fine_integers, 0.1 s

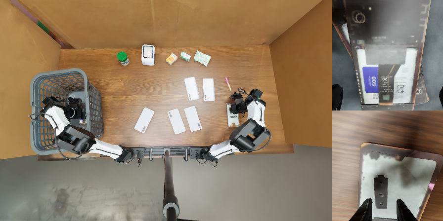R 292 -456 35, 2 2 -100, 17 -98 -2, 24. L 249 561 80, -1 -1 -100, 1 -100 1, 95. Camera 141 1 1019, 15 0 -99, 0 -100 0
29232,-45622,3547,-31097,-2697,-335,2403,24893,56125,8010,31305,122,-177,9466

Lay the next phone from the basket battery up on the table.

29238,-45633,3563,-31103,-2698,-347,2394,24845,56088,7845,31273,22,-177,9520
